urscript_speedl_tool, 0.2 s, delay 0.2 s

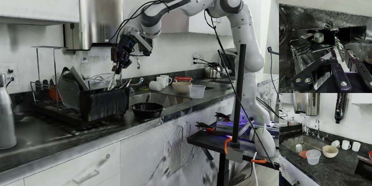R -107 116 1106, -31 84 -45, -56 -54 -62, 21. Camera 353, 0 20 98, 100 -1 0

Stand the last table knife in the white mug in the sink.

speedl(in_tool([-0.007, -0.007, -0.001, 0.04, 0.07, 0.00]), a=5)
rq_move(255)
